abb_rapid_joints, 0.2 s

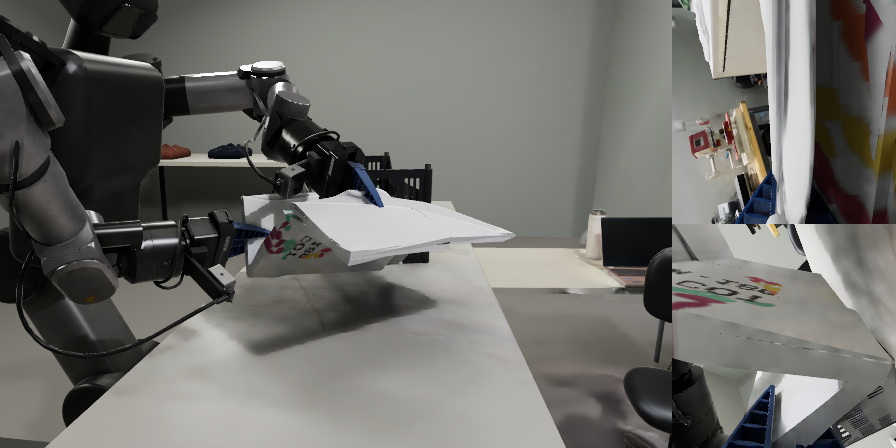R joints 108 -150 -55 -129 -102 -67 -12, 347 -60 137, 71 70 -4, -39 35 -86, 11. L joints 84 178 93 -97 -160 -30 -82, 543 -120 203, 64 -65 -40, -27 29 -92, 10. Camera 590 -854 337, -14 97 -21, 99 15 0
T_ROB_R: MoveAbsJ [107.9,-150.3,-54.7,-128.8,-101.8,-67.1,-11.9], vmax, fine, tool0;
T_ROB_R: g_MoveTo 11.4;
T_ROB_L: MoveAbsJ [84.5,177.6,92.9,-96.5,-159.8,-29.7,-82.5], vmax, fine, tool0;
T_ROB_L: g_MoveTo 10.4;

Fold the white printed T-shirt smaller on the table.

T_ROB_R: MoveAbsJ [107.6,-150.0,-55.6,-128.5,-101.8,-68.1,-12.3], vmax, fine, tool0;
T_ROB_R: g_MoveTo 0.0;
T_ROB_L: MoveAbsJ [84.4,177.9,91.8,-96.9,-158.6,-28.5,-81.9], vmax, fine, tool0;
T_ROB_L: g_MoveTo 0.0;
